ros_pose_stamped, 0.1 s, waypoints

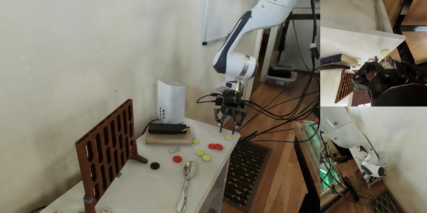R 335 -260 35, -1 70 -71, -100 0 1, 46. Camera 327 560 507, 32 -85 -42, -93 -36 0
pose: {position: {x: 0.3349, y: -0.2597, z: 0.0345}, orientation: {x: -0.653, y: 0.655, z: 0.273, w: 0.265}}
gripper: {position: 0.0456}

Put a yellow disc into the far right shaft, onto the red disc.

pose: {position: {x: 0.3251, y: -0.2587, z: 0.0209}, orientation: {x: -0.647, y: 0.661, z: 0.271, w: 0.269}}
gripper: {position: 0.0462}
